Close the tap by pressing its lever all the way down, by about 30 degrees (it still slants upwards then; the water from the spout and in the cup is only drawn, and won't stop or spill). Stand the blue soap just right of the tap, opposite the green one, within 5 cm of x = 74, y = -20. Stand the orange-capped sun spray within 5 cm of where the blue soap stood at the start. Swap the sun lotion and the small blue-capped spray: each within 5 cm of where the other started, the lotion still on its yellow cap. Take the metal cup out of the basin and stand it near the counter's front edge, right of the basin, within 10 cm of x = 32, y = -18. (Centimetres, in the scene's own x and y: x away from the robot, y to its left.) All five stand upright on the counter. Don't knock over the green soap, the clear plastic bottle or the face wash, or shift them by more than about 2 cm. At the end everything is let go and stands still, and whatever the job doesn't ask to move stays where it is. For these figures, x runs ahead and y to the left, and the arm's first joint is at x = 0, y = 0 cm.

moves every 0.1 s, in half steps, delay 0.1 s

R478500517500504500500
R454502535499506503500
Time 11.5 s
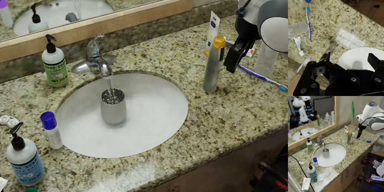C545 R555639419499597526441520422089e629555310

R419502556497512505500
R389502574495516506500
R359506586494522506500
R339508596492526507500
R326512602492526507500
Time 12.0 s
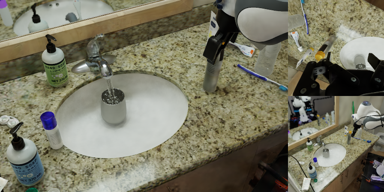C545 R543639427497597526434518427089e619550321

R320512608492524507500
R319512611492522507482
R319510611492520507482
R319508611492518509464
R321508610492516509474
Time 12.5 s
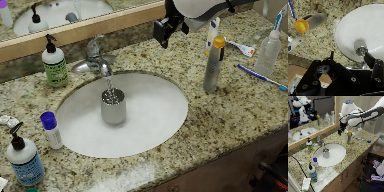C545 R514641444496597523425512435072e596546344

R322506609492516509461
R324506607492514509470
R327506604495514510460
R330506601495512510467
R349506587497510509470
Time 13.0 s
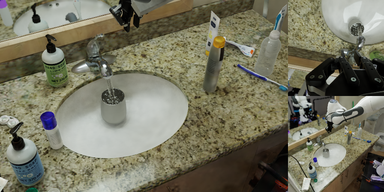C545 R485642461490597522420505441025e575554364

R366506575497510509479
R401504552499508509489
R430498532498508507500
R457494516497506505500
R475490506497504503500
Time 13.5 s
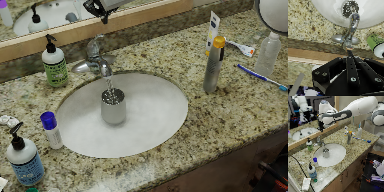C545 R466645472486596523417501444000e562565375

R484488501
R489490499
R491492499
R491492499
R491494499
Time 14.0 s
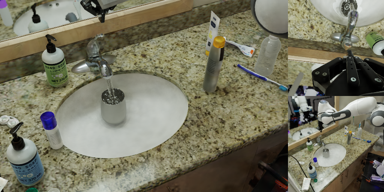C545 R464644473486596522417500444000e561566376

R494496500
R496500499
hold
hold
hold
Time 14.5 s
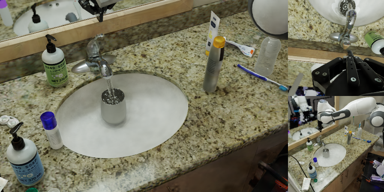C545 R463643472485597521417500445000e560567376

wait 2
R490508514
R479518525
R475540535
R476560539
R487568531
R493566525
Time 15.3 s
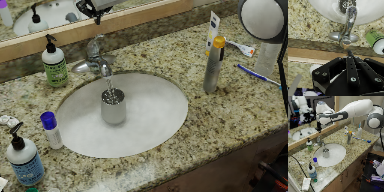C545 R461649475486597520417500445000e557571379

R502554512
R509542501
R517534488
R528534475
R534538462
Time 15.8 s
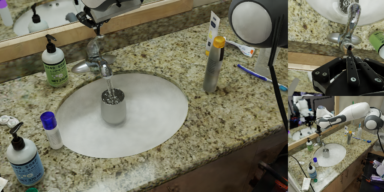C545 R459657476486597521417500445000e555574381

R540542452
R539542450
R537542451
R531538459
R527532466
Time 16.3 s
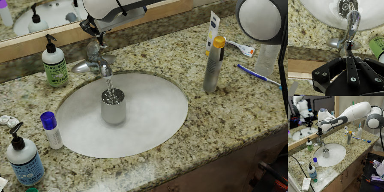C545 R462662472485597521416499445000e557571379

R523524474
R519518480
R518514484
R518512484
R518512484
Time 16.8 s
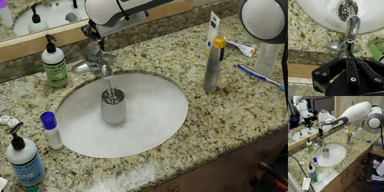C545 R463664470485597520416499445000e557570378

R518512484
R518512484
R519512486
R517514488
R514514491
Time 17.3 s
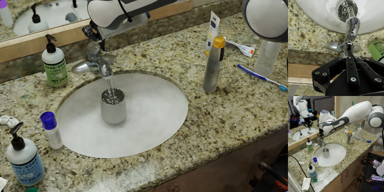C545 R463664469484596522417498445000e558569377

R510514497
R506514500
R504514501
R504514501
R504514501
R504514501
R504514501
R504514501
R504514501
R504514501
R511496488
R516478478
R513464448502500499500
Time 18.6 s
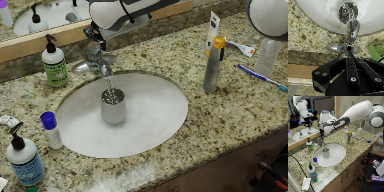C545 R465664468484596522417499445000e559567375

R505448423504500501500
R485438392510502505500
R471430371516502510500
R459434354519502513500
R457438346521502514500
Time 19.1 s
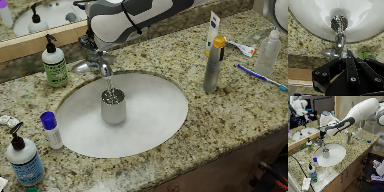C545 R463659450485596525416501445000e563560366

R457442346522502516500
R457444348522502518500
R458446352520500519517
R458446352521500521517
R457446354523498520528
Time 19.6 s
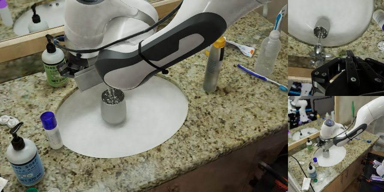C545 R454654418478590537416502445007e570552353

R453446353523498520519
R445450350521498521525
R437452350521498521516
R430458354520502519528
R425460358522504516521
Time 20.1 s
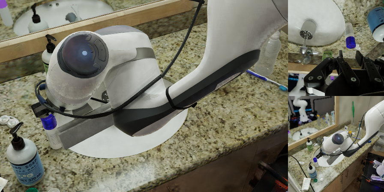C545 R447650386467581548418501443042e574550344

R424462375519504515515
R420464391519504513507
R425468421514504512500
R432474444512504511500
R444476473509504508500
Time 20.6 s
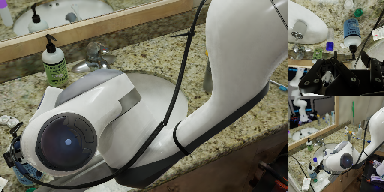C545 R440648360461574555418501442062e572550339

R452476494506504506500
R456476507504504505500
R459474511503504503500
R461474510503504503500
R461474510503504503500
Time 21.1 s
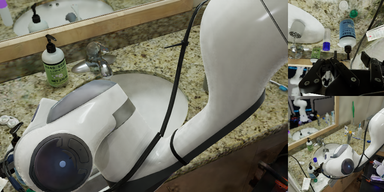C545 R438648358461572557418501443062e569551338

R462476506
R467480502
R477482501
R488488502
R496492501
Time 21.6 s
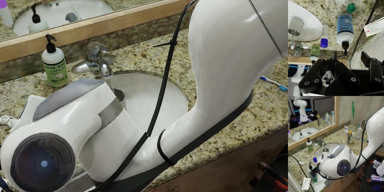C545 R434646358461571559417500444062e567552338

R503496501
R505498503
R507500502
R506500500
R506500498
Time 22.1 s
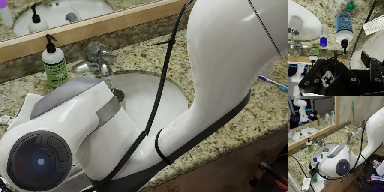C545 R433645359460571559417500444062e566552338

R506500498
R506500498
R506500500
R506500500
R506500500
R493510513
R482522522
R465544542
R449566558
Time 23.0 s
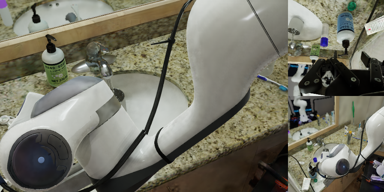C545 R433646360461571559417501444062e565553338

R438578563
R433580562
R440568548
R446554534498500507500
R455536518498500507500
